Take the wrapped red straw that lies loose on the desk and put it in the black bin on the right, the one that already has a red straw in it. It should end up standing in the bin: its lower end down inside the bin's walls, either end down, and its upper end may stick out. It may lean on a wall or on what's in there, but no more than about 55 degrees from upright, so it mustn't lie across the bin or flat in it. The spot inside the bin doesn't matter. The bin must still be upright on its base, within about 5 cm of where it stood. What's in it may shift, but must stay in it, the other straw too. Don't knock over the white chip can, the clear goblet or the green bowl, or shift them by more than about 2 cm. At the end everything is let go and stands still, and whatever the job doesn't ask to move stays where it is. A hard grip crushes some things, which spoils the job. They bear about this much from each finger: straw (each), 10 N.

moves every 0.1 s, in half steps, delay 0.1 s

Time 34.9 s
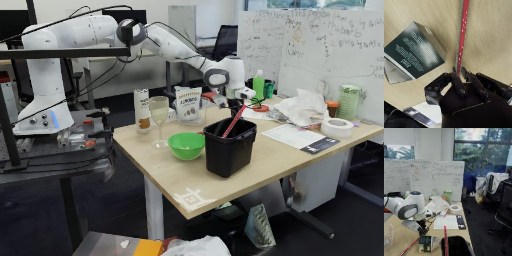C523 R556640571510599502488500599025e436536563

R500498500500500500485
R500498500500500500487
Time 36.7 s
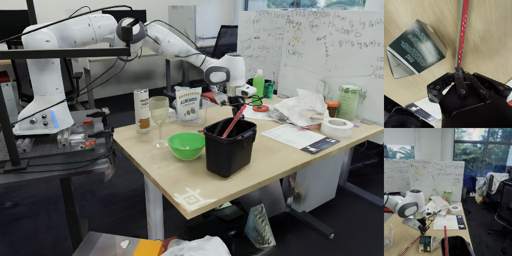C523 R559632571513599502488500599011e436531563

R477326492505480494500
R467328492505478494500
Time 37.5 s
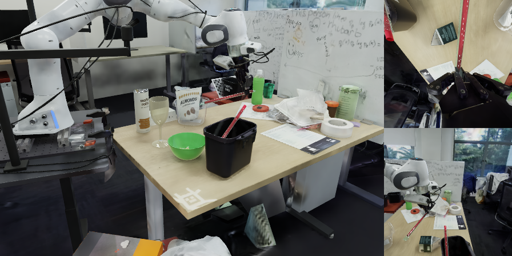C523 R561586558525596510467499595011e429498562

R486452413511478487500
R487472442510482490500
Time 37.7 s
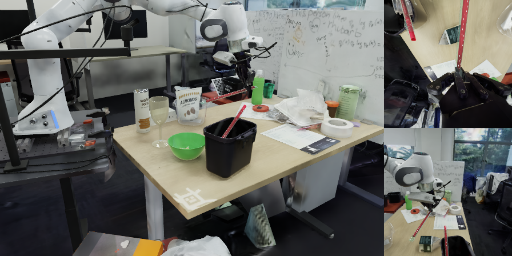C523 R561582549527596512463499593011e428494559

R489478448510482490500
R493478446509482489500
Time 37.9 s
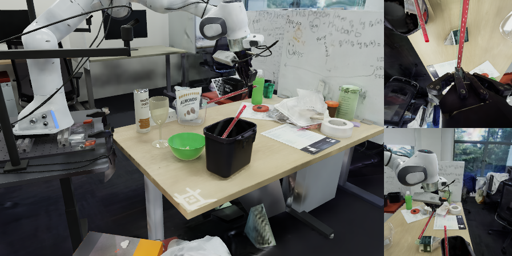C523 R561580544528595514459498591011e428493556

R496476434511480487500
R494478445511484487500
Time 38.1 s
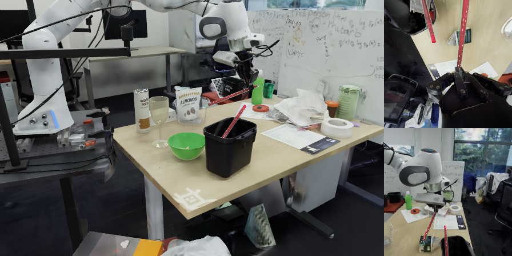C523 R562579539529594516456499590011e428491553

R495476439512484489500
R494474438511482487500
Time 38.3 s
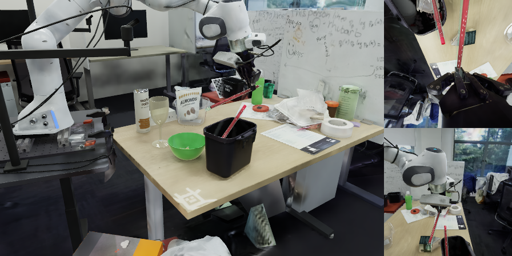C523 R562578533531593518453499588011e429491550

R496472431511480487500
R494476448510482490500
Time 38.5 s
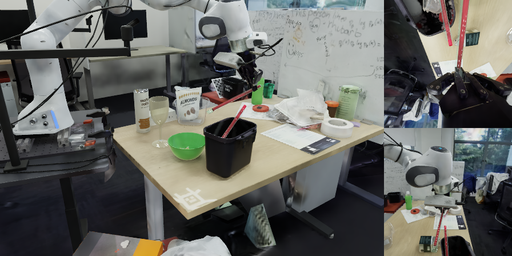C523 R563576527534592520450500586011e429490547

R491476444512482489500
R493474443512480489500
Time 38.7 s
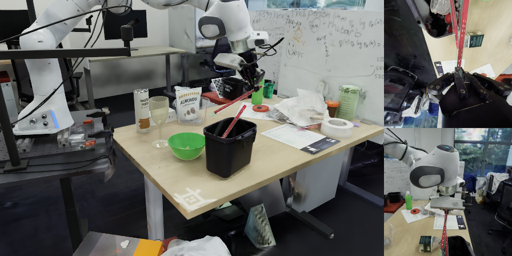C523 R563575521535591522447500585011e429489543

R495472439513480488500
R495474449513482491500
